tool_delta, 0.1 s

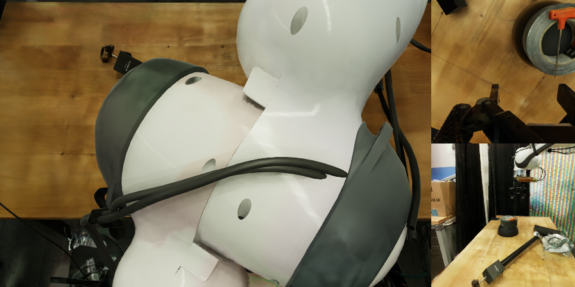R 286 589 509, 1 100 6, -54 -4 84, 66. Camera 817, 0 91 41, 100 0 0

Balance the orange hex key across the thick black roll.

R499475485504502497515
